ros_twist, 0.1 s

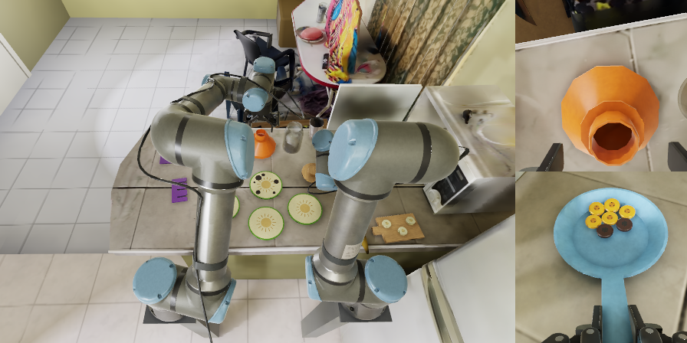R 492 -340 56, 25 -54 -81, -91 -41 -1, 25. L 640 13 114, 0 0 -100, -16 -99 0, 87. Camera -191 47 997, 57 -2 -82, -1 -100 1

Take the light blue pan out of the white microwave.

right_twist: {linear: {x: 0.002, y: 0.000, z: -0.009}, angular: {x: -0.03, y: 0.01, z: 0.00}}
right_gripper: {position: 0.000}
left_twist: {linear: {x: 0.000, y: 0.000, z: 0.000}, angular: {x: 0.00, y: 0.00, z: 0.00}}
left_gripper: {position: 0.087}
